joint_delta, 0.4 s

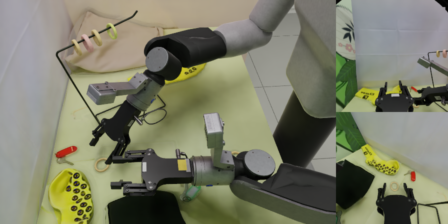R joints 20 2 -32 -83 7 47 7, 536 67 60, 62 46 -63, 60 -80 0, 63. L joints 11 29 31 -103 -15 -16 34, 474 190 162, 100 0 9, 0 -100 0, 44. Camera 394 460 635, -3 -66 -75, -100 7 -1

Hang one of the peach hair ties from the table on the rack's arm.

R507490492582496430500501 L500500500500500500500501
